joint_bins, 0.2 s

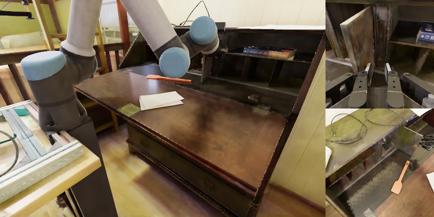R joints -234 -64 121 -180 -28 -53, 605 -237 137, 87 30 -40, 33 -94 0, 25. Camera -102 -600 272, 63 61 -48, 69 -72 -1

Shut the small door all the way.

133 130 128 115 124 140 75
